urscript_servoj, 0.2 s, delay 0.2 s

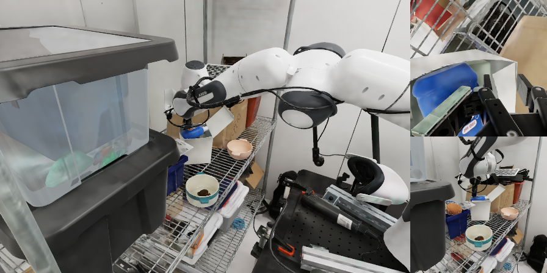R joints 14 70 -37 -59 31 143 119, 861 -147 149, 37 -24 -90, 62 -66 43, 36. Camera 219 621 650, 50 -72 -49, -82 -57 0
servoj([0.2373, 1.2296, -0.6463, -1.0214, 0.5449, 2.4978, 2.0698])
rq_move(150)

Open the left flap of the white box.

servoj([0.2382, 1.2389, -0.6489, -1.0017, 0.5479, 2.4966, 2.0711])
